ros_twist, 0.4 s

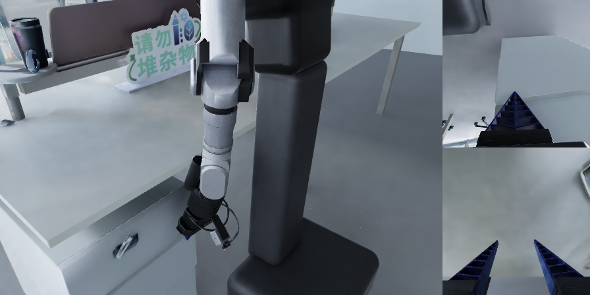R 366 -270 371, 0 -1 -100, 5 -100 1, 71. L 53 319 -9, 30 9 -95, 3 99 10, 0. Camera -506 823 754, 55 -66 -51, -76 -65 0

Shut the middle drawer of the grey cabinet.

right_twist: {linear: {x: 0.000, y: 0.000, z: 0.000}, angular: {x: 0.00, y: 0.00, z: 0.00}}
right_gripper: {position: 0.072}
left_twist: {linear: {x: 0.020, y: 0.000, z: 0.000}, angular: {x: -0.01, y: -0.03, z: 0.05}}
left_gripper: {position: 0.000}
